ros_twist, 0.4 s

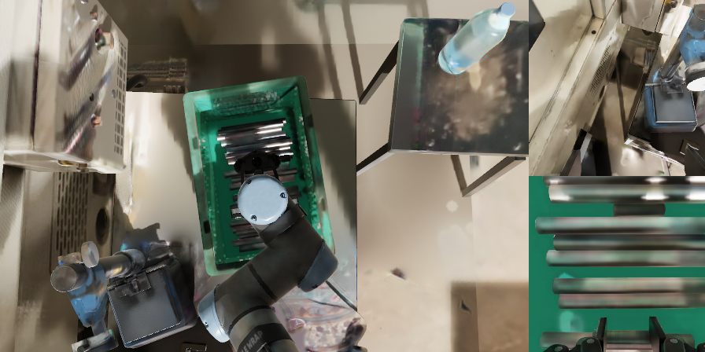R 615 -242 37, -1 0 -100, -18 -98 0, 40. L 363 225 427, 47 0 -88, 0 -100 0, 88. Camera 572 -242 1020, 11 -2 -99, -34 -94 -2

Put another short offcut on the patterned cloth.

right_twist: {linear: {x: -0.001, y: 0.000, z: 0.001}, angular: {x: 0.00, y: 0.00, z: 0.00}}
right_gripper: {position: 0.015}
left_twist: {linear: {x: 0.000, y: 0.000, z: 0.000}, angular: {x: 0.00, y: 0.00, z: 0.00}}
left_gripper: {position: 0.088}
